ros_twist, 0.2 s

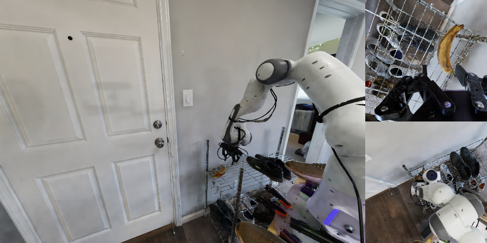R 503 -125 -55, 13 4 -99, 98 15 13, 55. Camera 52 611 516, 80 -54 -27, -57 -82 -4

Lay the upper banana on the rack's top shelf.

twist: {linear: {x: 0.026, y: 0.011, z: -0.109}, angular: {x: 0.00, y: 0.01, z: -0.02}}
gripper: {position: 0.055}
